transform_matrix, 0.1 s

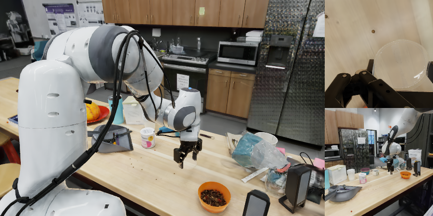R 530 -67 62, -2 0 -100, 90 -43 -2, 78. Camera -152 -312 679, 80 42 -43, 45 -89 -3
matrix: 0.426 0.904 -0.017 0.530 0.905 -0.426 0.003 -0.067 -0.004 -0.017 -1.000 0.062; gripper: 0.078

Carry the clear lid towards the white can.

matrix: 0.546 0.838 -0.003 0.531 0.838 -0.546 0.002 -0.023 0.000 -0.004 -1.000 0.065; gripper: 0.038
